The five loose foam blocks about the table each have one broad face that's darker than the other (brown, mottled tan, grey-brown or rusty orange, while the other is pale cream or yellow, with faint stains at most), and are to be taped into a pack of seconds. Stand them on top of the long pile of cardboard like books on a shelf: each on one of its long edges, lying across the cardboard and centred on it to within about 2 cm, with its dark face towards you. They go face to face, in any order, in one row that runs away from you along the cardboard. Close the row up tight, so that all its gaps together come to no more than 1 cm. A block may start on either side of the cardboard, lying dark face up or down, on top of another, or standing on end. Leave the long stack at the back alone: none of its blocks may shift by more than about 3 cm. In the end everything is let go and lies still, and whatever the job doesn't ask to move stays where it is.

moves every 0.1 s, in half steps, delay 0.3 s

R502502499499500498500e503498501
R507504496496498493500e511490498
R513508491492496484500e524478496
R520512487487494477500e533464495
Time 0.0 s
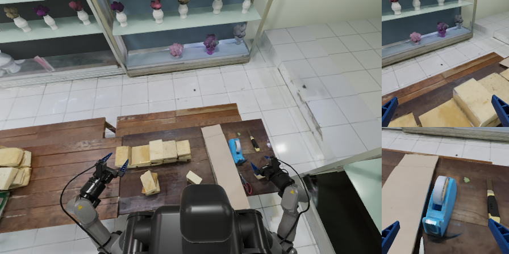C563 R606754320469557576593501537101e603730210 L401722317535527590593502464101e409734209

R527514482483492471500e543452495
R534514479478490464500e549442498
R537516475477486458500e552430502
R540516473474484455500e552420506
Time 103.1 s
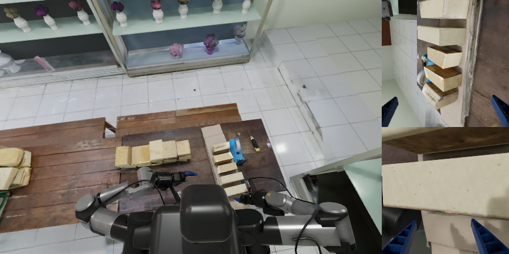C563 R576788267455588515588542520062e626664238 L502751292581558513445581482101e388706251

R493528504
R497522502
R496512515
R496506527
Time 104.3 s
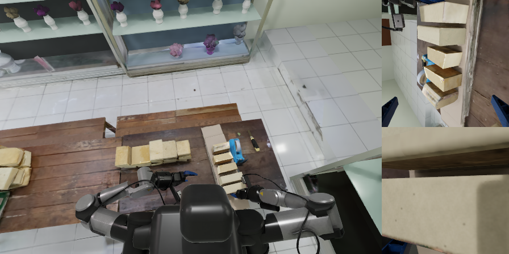C563 R572794276455588514588542520062e626673246 L502751292581558513445581482101e388706251

R495500532
R495498528
R495498528
R494500531
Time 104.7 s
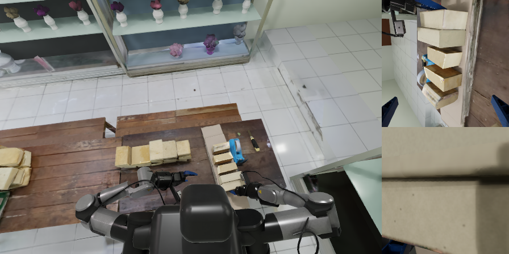C563 R571794280455588514588542520062e626675247 L502751292581558513445581482101e388706251

R495498535
R496498527
R496498529
R495498532
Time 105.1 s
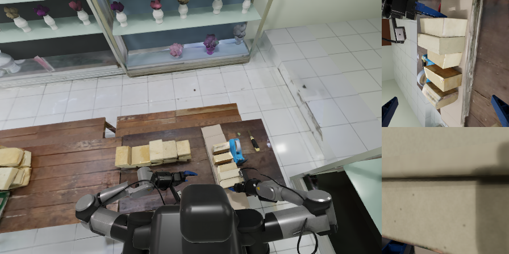C563 R570794286455588514588542520062e626676250 L502751292581558513445581482101e388706251

R493498536
R495498528
R495498528
R495498532
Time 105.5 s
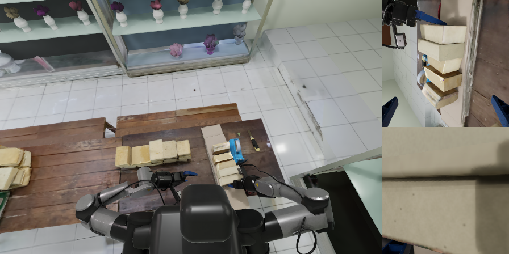C563 R569794290455588514588542520062e625678252 L502751292581558513445581482101e388706251

R495498535
R496498527
R496498522
R497498524
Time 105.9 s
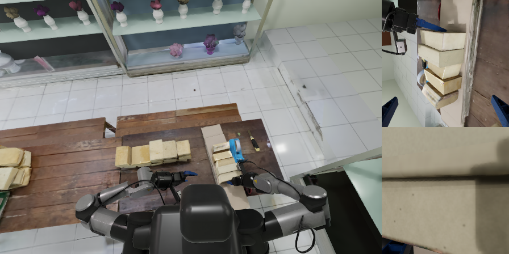C563 R568795295455588514588542520062e624679254 L502751292581558513445581482101e388706251

R497498524
R497498521
R496498519
R498492508
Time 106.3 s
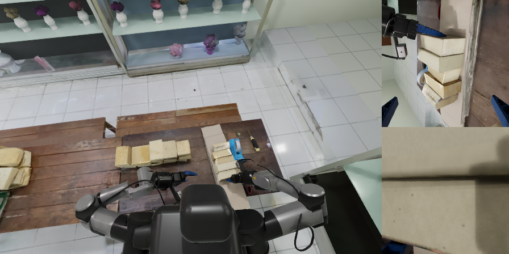C563 R567795298455588514588542520062e624680256 L502751292581558513445581482101e388706251

R502486499
R505480489
R504478485
R503484491
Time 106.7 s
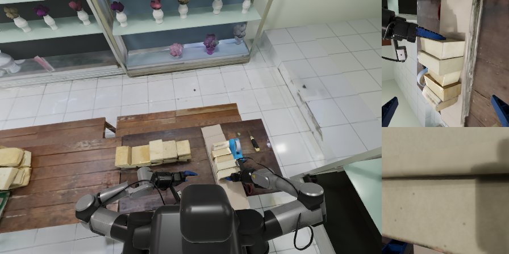C563 R567794299455588514588542520062e624680256 L502751292581558513445581482101e388706251

R502488492
R503488491
R503492493
hold
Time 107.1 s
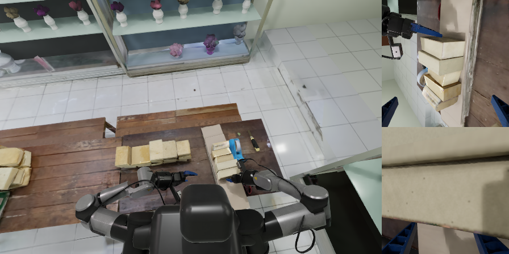C563 R568790296455588514588542520062e625677254 L502751292581558513445581482101e388706251

hold
hold
hold
R509492499498506501500e501492494
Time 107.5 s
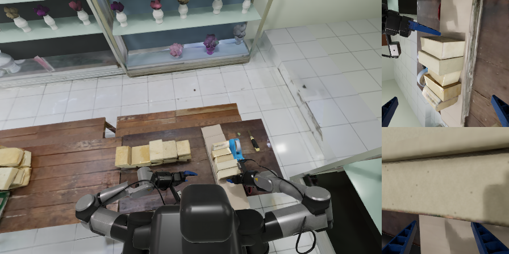C563 R568789296455588514588542520062e625674251 L502751292581558513445581482101e388706251

R528474495492524503500e505472475
R552452492486548504500e505448451
R566432487483568507500e501430427
R569422485485580513500e495426410
R562420488486582519500e488432402
R549424491489576519500e483448406
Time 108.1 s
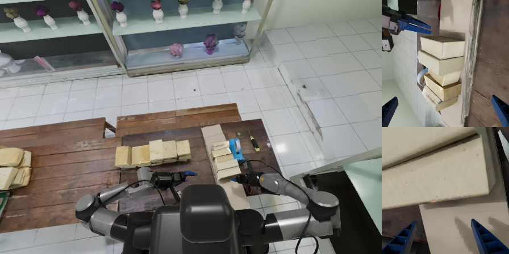C563 R577780294457588520588546486062e625667243 L502751292581558513445581482101e388706251

R534436497495562518500e480462420
R518460498499538513500e485478450
R506484498501516504500e494492480
R500496500
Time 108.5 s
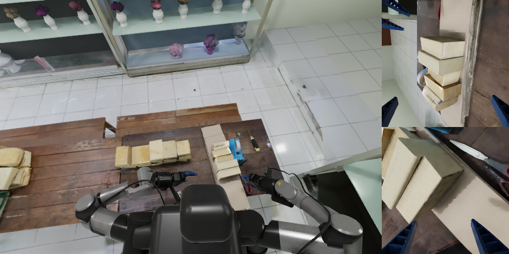C563 R587765291460584536560554441062e623656227 L502751292581558513445581482101e388706251

hold
hold
hold
hold
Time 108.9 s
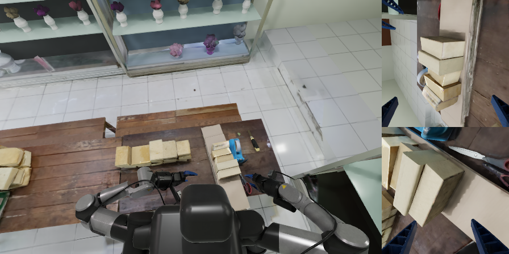C563 R588763291461583539555555437062e622654222 L502751292581558513445581482101e388706251

hold
hold
hold
hold
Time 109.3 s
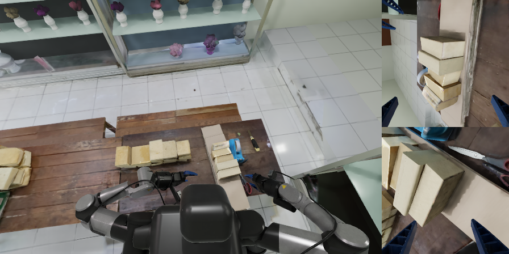C563 R588763291461583539554555437062e622654222 L502751292581558513445581482101e388706251

hold
hold
hold
hold
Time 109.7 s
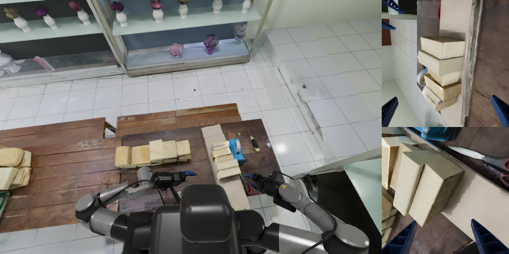C563 R588763291461583539554555437062e622654222 L502751292581558513445581482101e388706251

hold
hold
hold
hold
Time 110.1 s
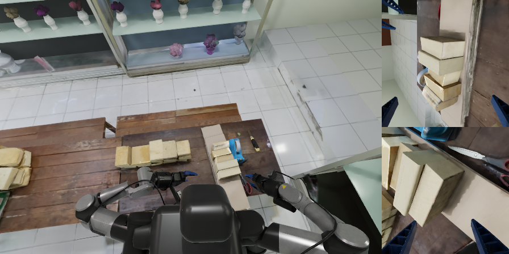C563 R588763291461583539554555437062e622654222 L502751292581558513445581482101e388706251

done
